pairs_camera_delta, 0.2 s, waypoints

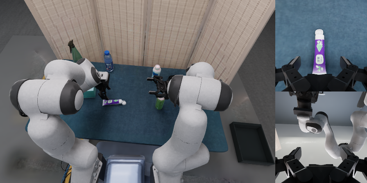R 67 -36 971, -95 -7 -29, 9 86 -50, 85. L -208 17 1159, 35 56 75, -2 80 -60, 85. Camera 1108, 2 -56 -83

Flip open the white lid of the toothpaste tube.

R: position x=+0 y=+0 z=+0 rotation rx=+0.0 ry=+0.0 rz=+0.0 grip=-1 | L: position x=-13 y=-18 z=-28 rotation rx=-0.2 ry=-0.1 rz=+0.1 grip=+1
